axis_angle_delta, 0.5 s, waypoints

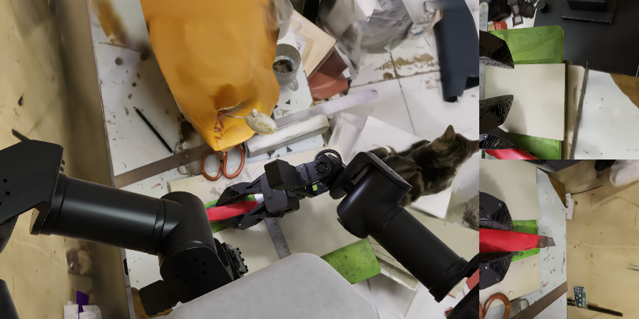R 350 7 48, -4 85 -53, 100 2 -3, 31. L 221 1 85, 5 -16 -99, 98 20 2, 37. Camera 130 12 1134, 29 -5 -96, -18 -98 0

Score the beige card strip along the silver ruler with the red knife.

right position: -2.8 -5.1 4.2; rotation: 0.44 0.53 -0.73 32.9; gripper: 1.1
left position: 0.0 0.0 0.0; rotation: 0.18 0.87 0.47 0.1; gripper: 3.6
